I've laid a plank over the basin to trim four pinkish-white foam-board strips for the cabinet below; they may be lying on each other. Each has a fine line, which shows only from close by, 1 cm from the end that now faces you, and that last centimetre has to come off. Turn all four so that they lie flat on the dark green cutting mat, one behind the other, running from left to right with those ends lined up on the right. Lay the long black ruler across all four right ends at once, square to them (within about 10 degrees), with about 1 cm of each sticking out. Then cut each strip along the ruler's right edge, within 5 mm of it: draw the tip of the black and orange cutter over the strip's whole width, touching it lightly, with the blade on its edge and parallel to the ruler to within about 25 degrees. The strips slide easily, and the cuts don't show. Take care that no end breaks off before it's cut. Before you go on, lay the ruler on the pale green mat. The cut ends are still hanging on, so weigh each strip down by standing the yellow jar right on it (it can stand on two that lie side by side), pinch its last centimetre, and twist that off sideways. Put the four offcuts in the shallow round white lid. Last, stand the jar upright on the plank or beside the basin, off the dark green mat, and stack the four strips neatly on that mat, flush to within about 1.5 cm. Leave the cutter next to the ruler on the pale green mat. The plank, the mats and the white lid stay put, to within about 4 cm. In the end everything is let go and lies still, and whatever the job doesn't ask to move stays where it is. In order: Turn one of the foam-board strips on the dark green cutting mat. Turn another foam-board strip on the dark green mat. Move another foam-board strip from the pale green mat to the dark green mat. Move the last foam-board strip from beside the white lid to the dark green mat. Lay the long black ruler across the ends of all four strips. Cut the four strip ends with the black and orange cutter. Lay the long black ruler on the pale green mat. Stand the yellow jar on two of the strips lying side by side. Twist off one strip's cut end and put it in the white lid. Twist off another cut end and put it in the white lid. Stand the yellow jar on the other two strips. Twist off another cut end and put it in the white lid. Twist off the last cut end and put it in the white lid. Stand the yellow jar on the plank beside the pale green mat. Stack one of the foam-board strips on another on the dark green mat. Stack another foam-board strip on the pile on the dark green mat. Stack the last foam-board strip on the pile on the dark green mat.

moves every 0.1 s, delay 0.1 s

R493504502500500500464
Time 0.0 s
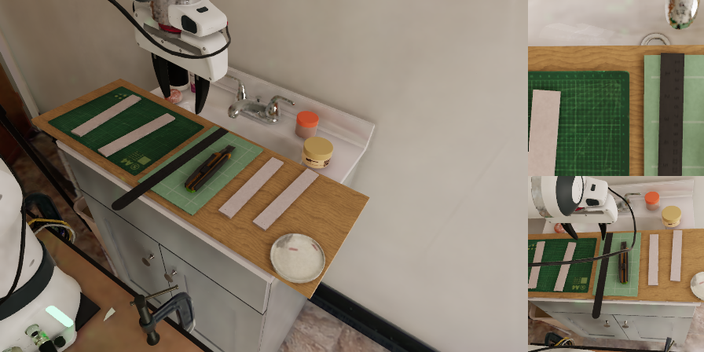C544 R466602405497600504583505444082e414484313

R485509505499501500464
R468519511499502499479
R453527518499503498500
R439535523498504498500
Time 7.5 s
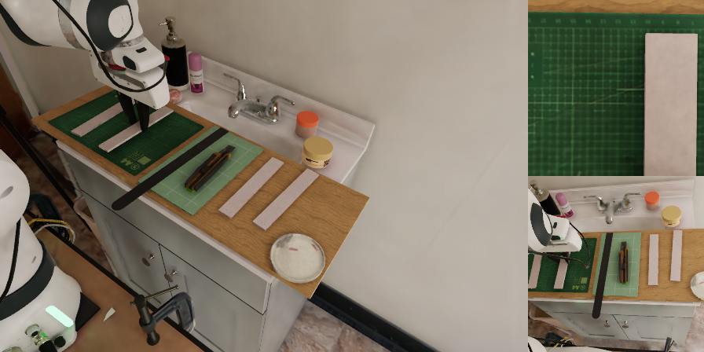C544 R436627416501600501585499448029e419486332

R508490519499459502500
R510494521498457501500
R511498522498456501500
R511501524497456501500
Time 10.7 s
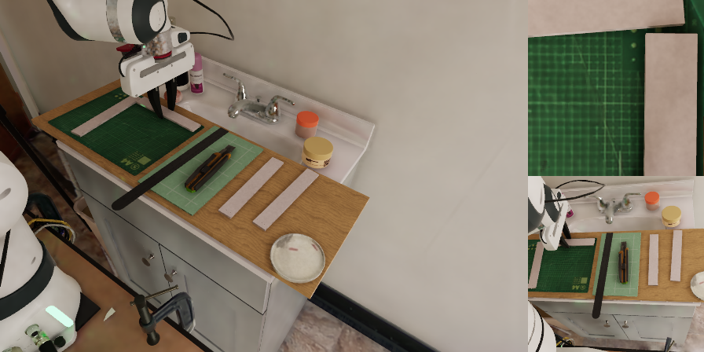C544 R446631436499600500555500583029e429492348

R499498498
R499498498
R499498498
R499498498
R499498498
R499498498
R499498498500500499514
R499498498500500499509
R499498498
R499498498
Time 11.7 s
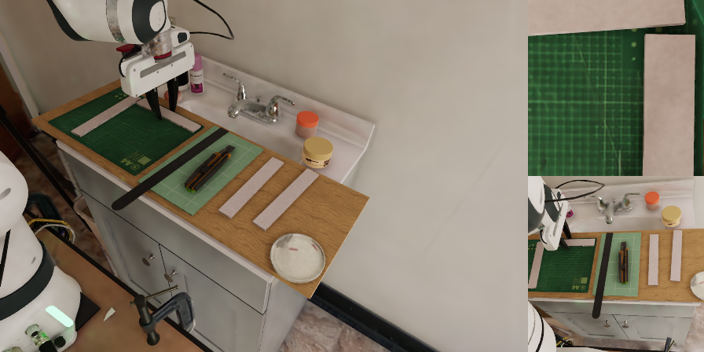C544 R446631436500600500555500584039e429492348

R499498498
R499498498
R499499498
R500492498
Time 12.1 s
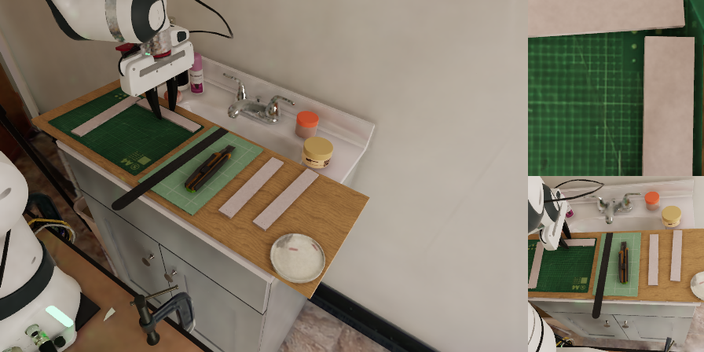C544 R446630436500600500554500584039e429491347

R500484498
R495471498499507500508
R489461496499512501508
R478468496499524501500
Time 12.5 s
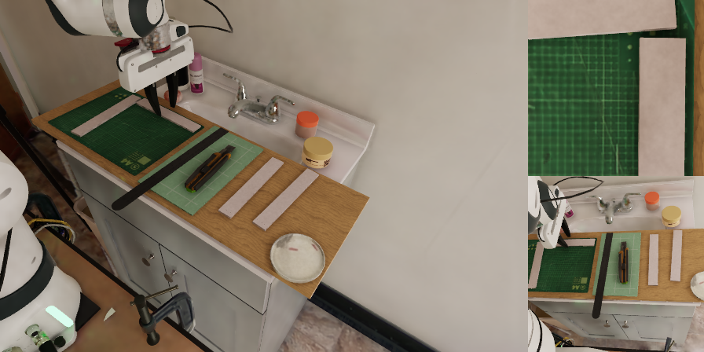C544 R447625436502600501558498582046e427490344

R467478496500532502500
R460491495500538503500
R458500494499540504500
R459502494499541505500
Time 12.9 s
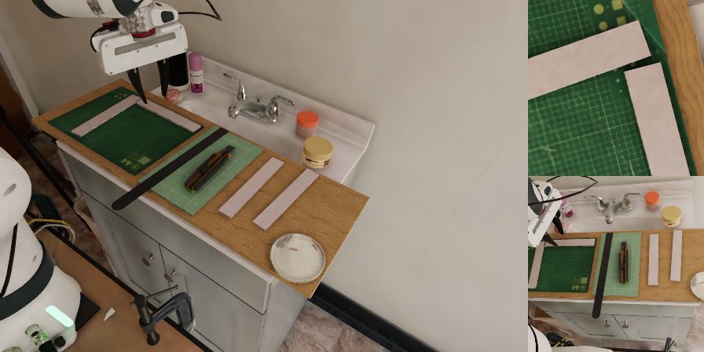C544 R438619435504600502582496558046e423488339

R461502495499542505500
R461500495499542505500
R461499495499542504500
R460498495499542504500
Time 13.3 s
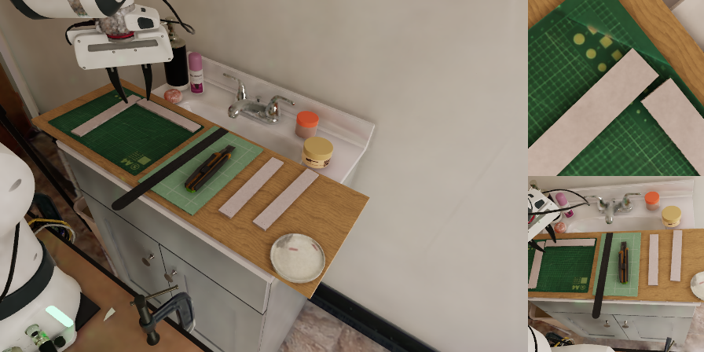C544 R428620434503600501598497519046e420487339

R460497495499542504500
R461497494499540504500
R463497494499539504500
R469497495499532504500
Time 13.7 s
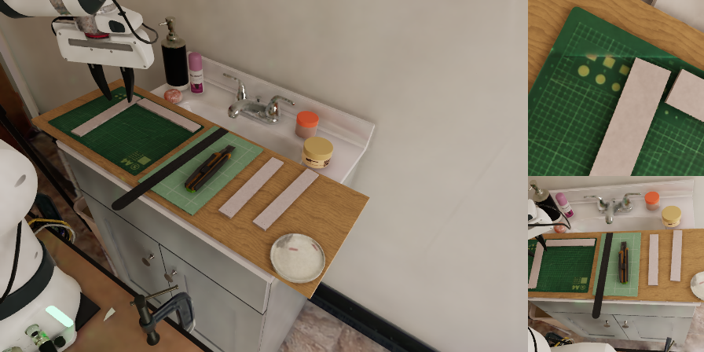C544 R418620433503600501597497478046e419487338

R474498496499525504500
R481498496499518504500
R485498497498513504500
R488498498498510503500
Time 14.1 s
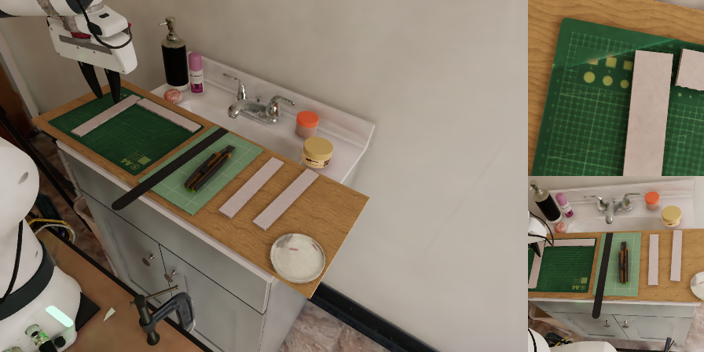C544 R414620432503600501591498458046e418487338

R489497498498507503500
R489497498498505503500
R490497499498503503500
R491497499499503503500
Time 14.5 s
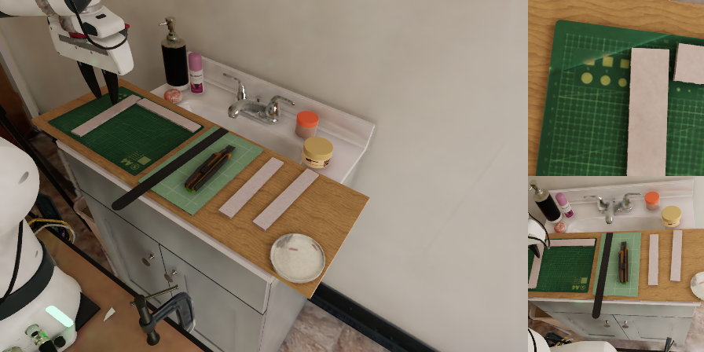C544 R413620432503600501589498455046e417487338

R491497499499503503500
R491497499499502503500
R493498499499502503500
R496498500
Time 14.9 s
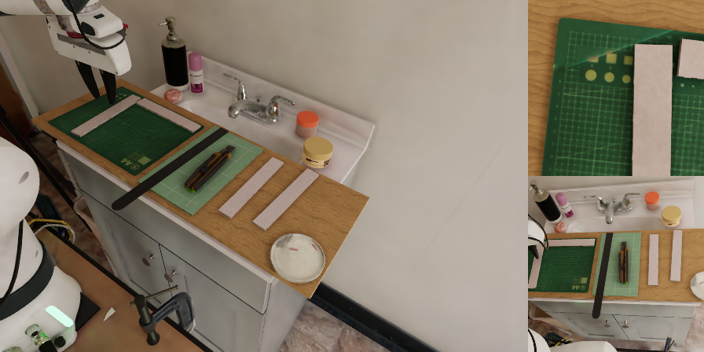C544 R411620432501600501588499453046e417487337

hold
hold
hold
R501500501
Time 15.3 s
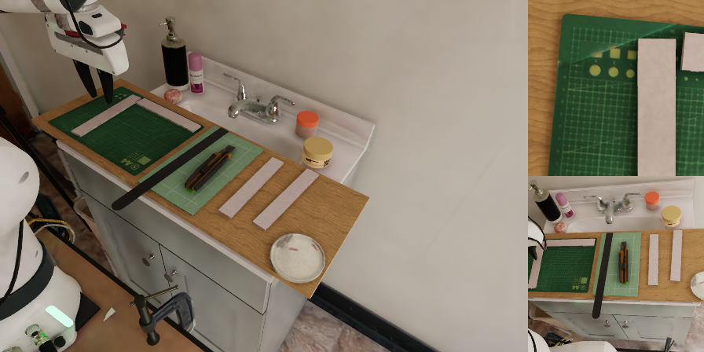C544 R410619431500600500588500452046e417487337

R501500501
R502500502
R501500502
R501500501
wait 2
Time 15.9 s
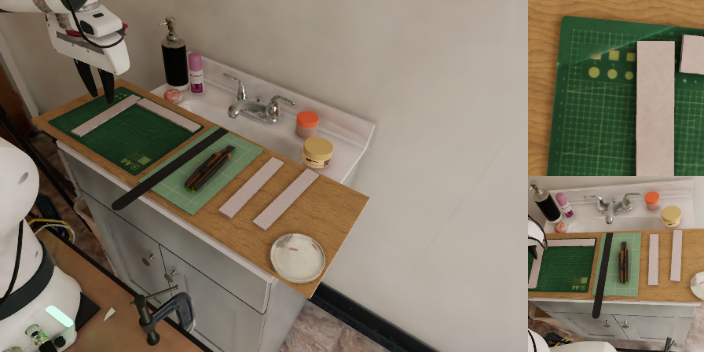C544 R411619432500600500588500452046e417487337

hold
R500509501
R500516501
R500524501
R500530501
R500532502
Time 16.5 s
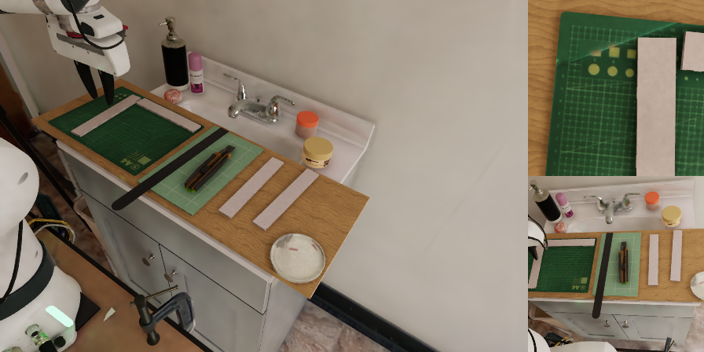C544 R411621431500600500588500452046e417487338

R501530503
R502526503
R503522503
R504518503
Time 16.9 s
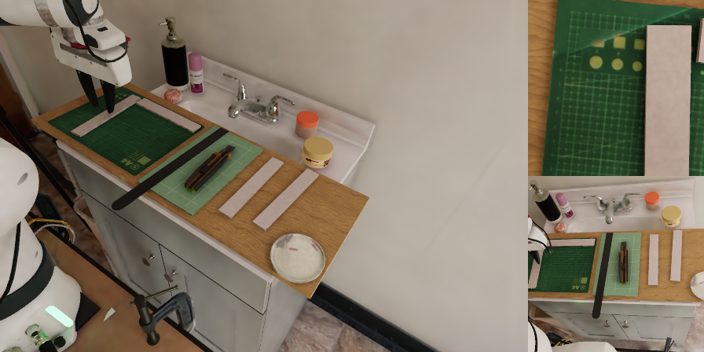C544 R410626431498600499588501453046e419489342

R504516503501500497500
R504514503501501497500
R504512503502501497500
R504511504502501497500
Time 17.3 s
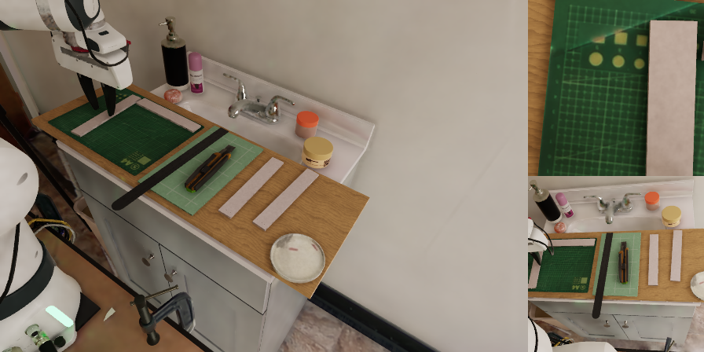C544 R410628431498600498588501453046e419489344

R504511504502501497500
R504511504502501497500
R504511503
R502508501
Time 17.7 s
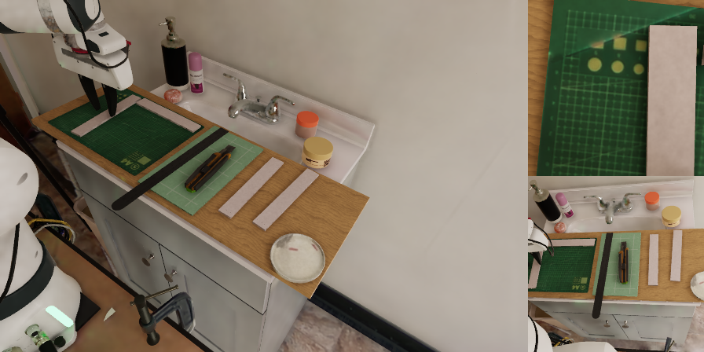C544 R410630432500600500588500453046e420490345

R501505500
hold
R499498499
R499497499
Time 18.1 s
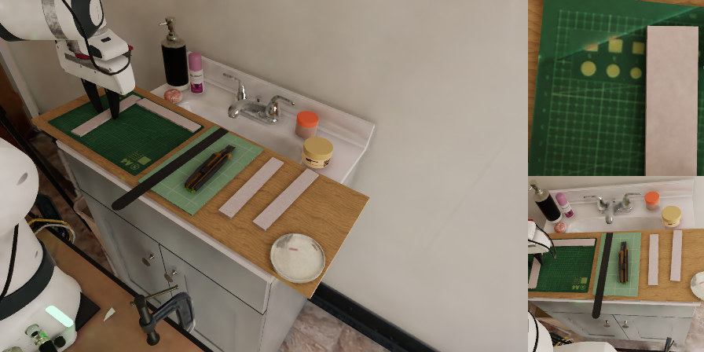C544 R411632432500600500588500452046e421490347

R499497499
R500497499
R501497499
R501497499
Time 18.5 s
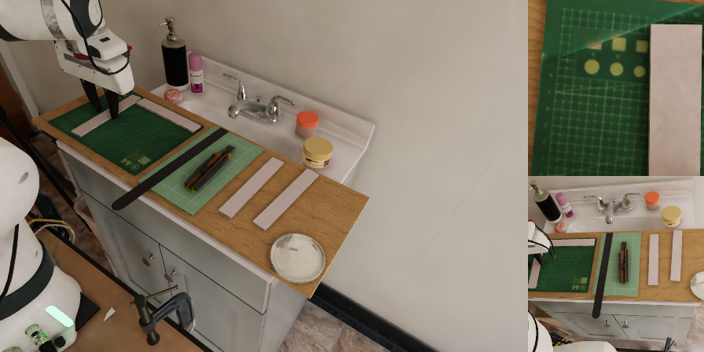C544 R410632432500600500588500453046e420490347

R501497499
R501497499
R501497499
R501497499500500500477
R501498499500500500477
R500499498500500500489
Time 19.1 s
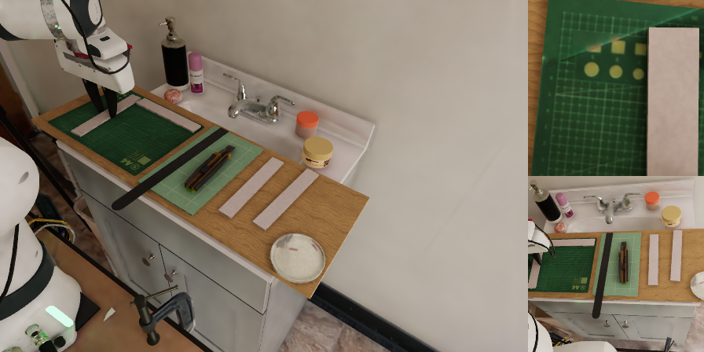C544 R411631432500600501588500453029e420490346

R500500498499500500494
R500500498499500500494
R500500498499500500494
R500500499499500500504
R500499499
R500490499
R500481499
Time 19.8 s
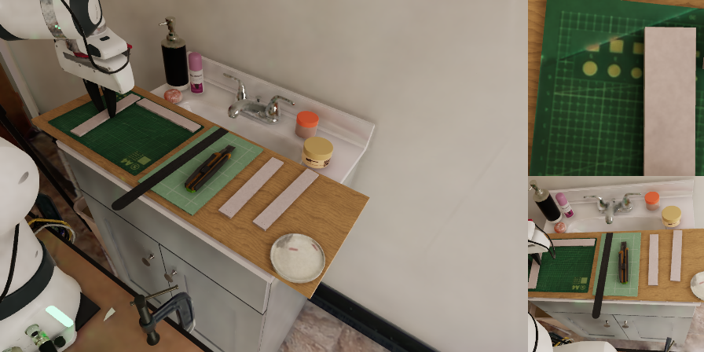C544 R411631432500600500588500453029e420490345

R506477498500489501500
R512477497500479501500
R518484495500468502500
R525492492499462502500
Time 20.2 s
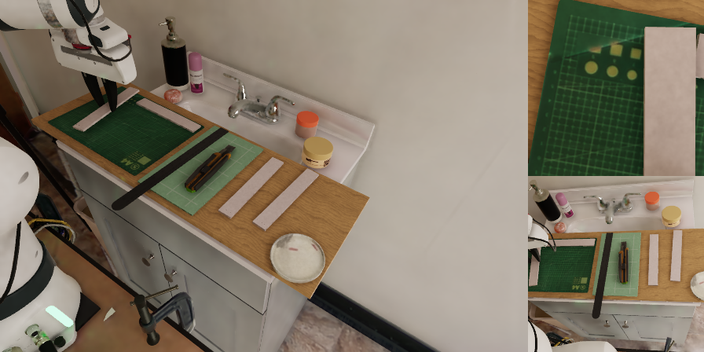C544 R414625432503600500595498468029e419488341

R528498490499459503500
R530501490499458503500
R529501491499457503500
R528500493500457503500
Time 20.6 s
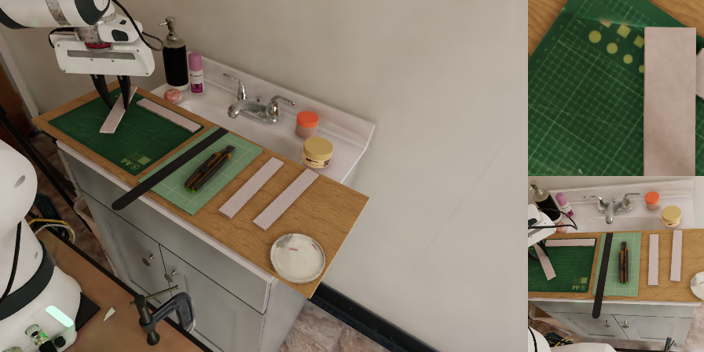C544 R423624428503600499599498511029e419487338

R527500494501457503500
R527500494501456503500
R527500494502457503500
R526500494502459503500
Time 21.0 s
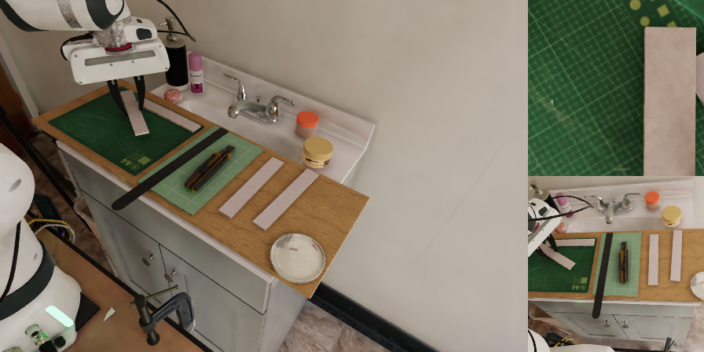C544 R432624426502600498584499554029e420487337

R522500496502465503500
R518500497502470503500
R513505499502478503500
R509510500502483503500
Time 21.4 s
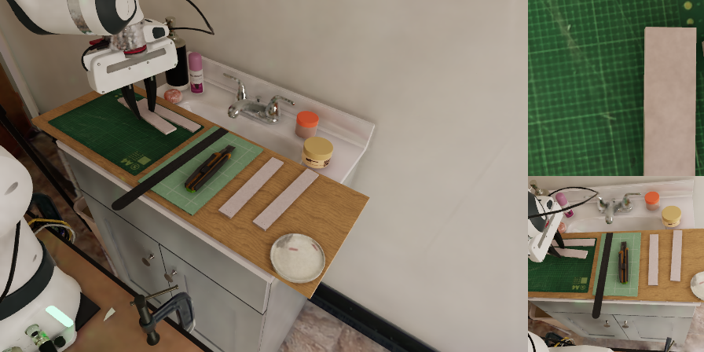C544 R438624424502600498565500576029e421486335

R505514501502490502500
R503517502502494502500
R502518504502496502500
R502518506501497502500
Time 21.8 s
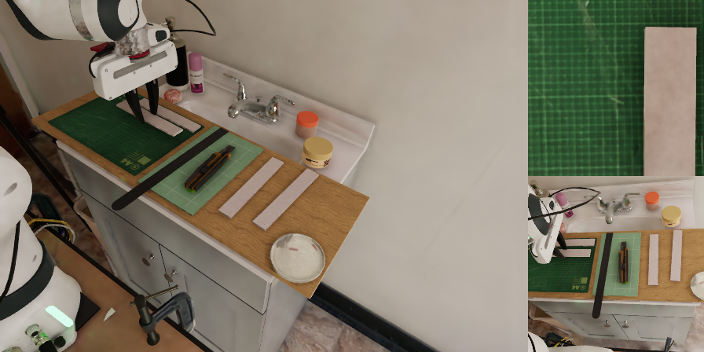C544 R439626423502600499557500582029e421486335

R503517507501497502500
R504517508501497502500
R504515508501497502500
R505513507501497502500
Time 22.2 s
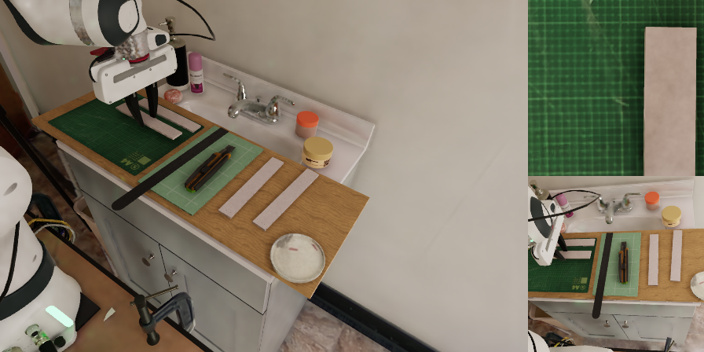C544 R438628423501600499557500582029e422487336

R505512507
R505510507
R505510507
R505510507
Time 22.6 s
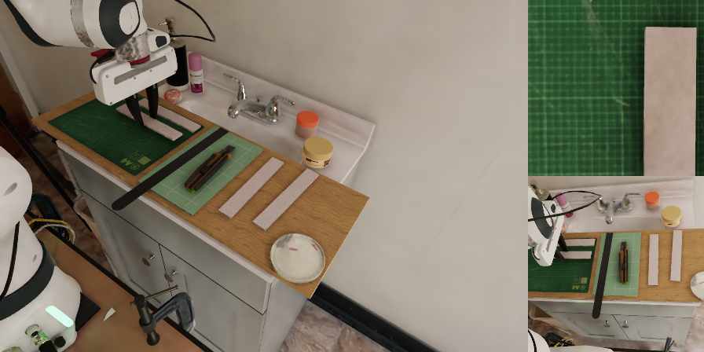C544 R439628423501600500556500583029e422487337

R504510507
R502508506
R500504506
R498500505
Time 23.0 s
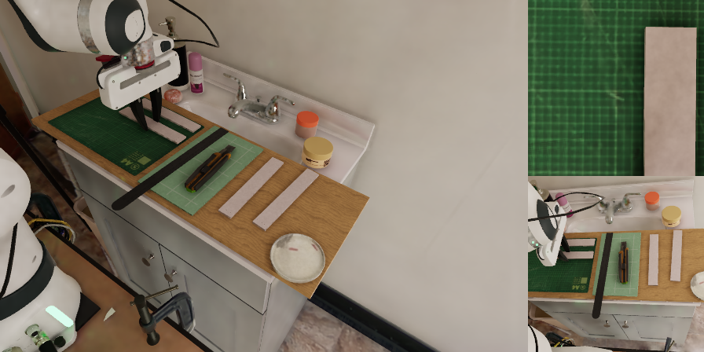C544 R440631423500600500555500584029e424488339

R498497504
R498498503
hold
hold
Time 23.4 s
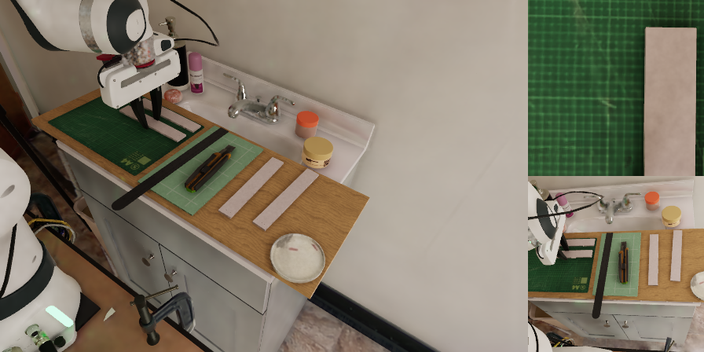C544 R440631425500600501554500584029e424488340

R500499497
R500499497
R500499497
R500499497
R499499498
R499499498
hold
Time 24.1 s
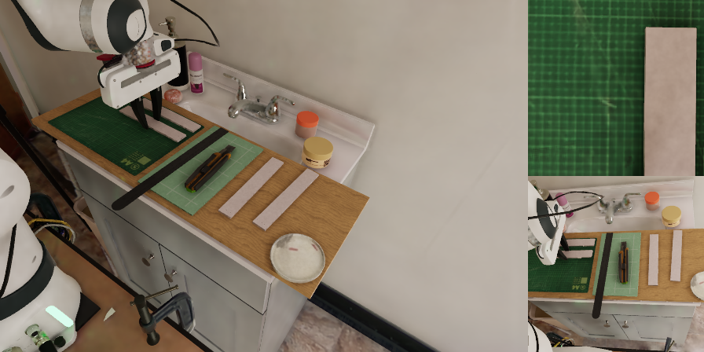C544 R440631425499600500554500584029e424488340

hold
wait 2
R500499499500501499514
R500499499500501499509
hold
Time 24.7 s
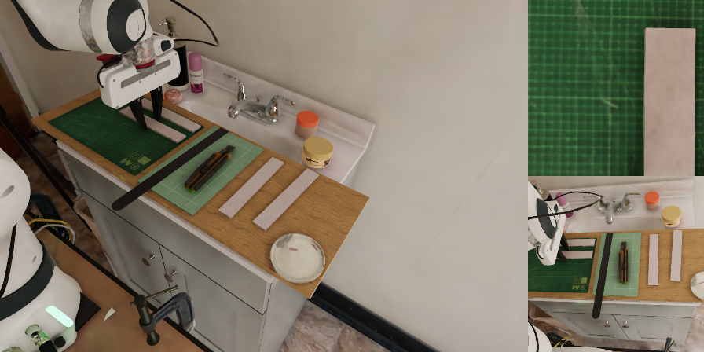C544 R440631425499600500554500584037e424488340

hold
hold
hold
hold
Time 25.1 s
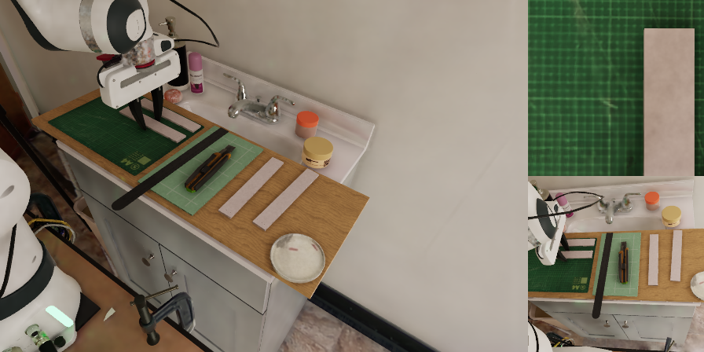C544 R440631425499600500555500583039e424488340

R500490499
R500481499
R510470492500506500508
R519461486501513500508
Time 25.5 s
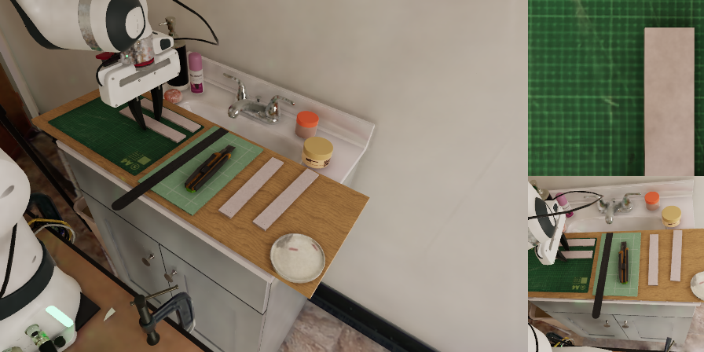C544 R440628424501600499556500583042e423487337

R535468474501525501500
R548478463502534501500
R555490454502540502500
R556498450502542502500
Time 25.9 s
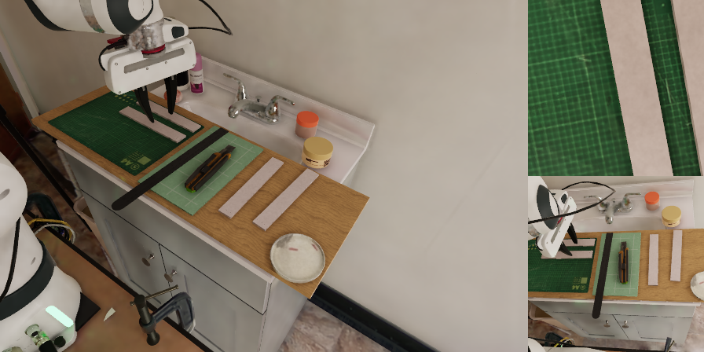C544 R454620416503600499577499564046e421485329

R554501450502543503500
R553501452502543503500
R552499454503543502500
R552498455503543502500
